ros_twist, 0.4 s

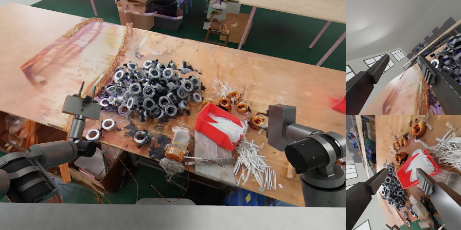R 472 -382 276, 73 3 -68, -67 -11 -73, 48. L 662 381 251, 93 -8 36, 19 -72 -66, 46. Base. Camera 80 -2 809, 60 -3 -80, 1 -100 4

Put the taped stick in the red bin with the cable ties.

right_twist: {linear: {x: -0.019, y: 0.251, z: -0.216}, angular: {x: 0.21, y: 0.77, z: 0.33}}
right_gripper: {position: 0.046}
left_twist: {linear: {x: 0.001, y: -0.001, z: 0.000}, angular: {x: 0.00, y: 0.00, z: 0.00}}
left_gripper: {position: 0.045}
cmd_vel: {linear: {x: 0.000, y: 0.000}, angular: {z: 0.000}}
